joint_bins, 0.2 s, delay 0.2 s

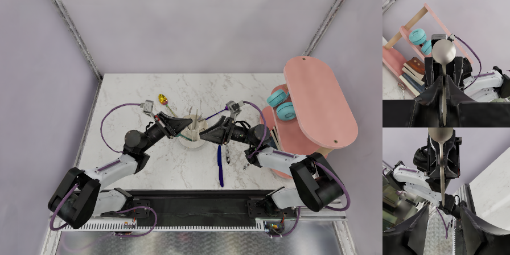R joints 27 82 29 73 -50 68, 218 -18 275, 17 96 24, 63 8 -77, 46. L joints -30 71 26 68 25 -64, 254 41 313, 51 -79 34, -63 -8 77, 4. Camera -144 24 956, 50 1 -87, 0 -100 -1

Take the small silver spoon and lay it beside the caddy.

136 130 133 125 137 123 139 128 128 128 128 128 128 0
